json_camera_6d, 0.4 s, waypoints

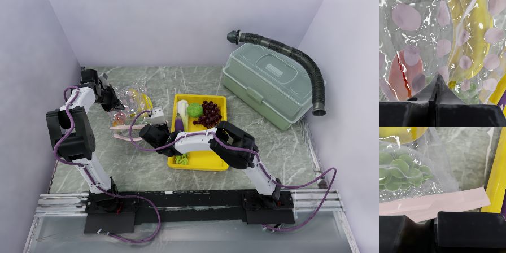R -132 17 1035, -20 -48 85, 96 -26 8, 0. L -305 -89 1037, 28 -1 96, 83 -50 -24, 0. Camera 942, 1 -51 -86
{"right": {"position": [-0.132, 0.017, 1.035], "rotation": [-0.181, -0.836, -0.518, 0.963, -0.258, 0.081], "gripper": 0.000}, "left": {"position": [-0.305, -0.089, 1.037], "rotation": [-0.478, -0.869, 0.130, 0.834, -0.495, -0.244], "gripper": 0.000}}

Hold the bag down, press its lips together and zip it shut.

{"right": {"position": [-0.129, 0.025, 1.009], "rotation": [-0.154, -0.876, -0.457, 0.973, -0.216, 0.085], "gripper": 0.000}, "left": {"position": [-0.316, -0.105, 1.050], "rotation": [-0.470, -0.882, 0.049, 0.854, -0.468, -0.229], "gripper": 0.000}}
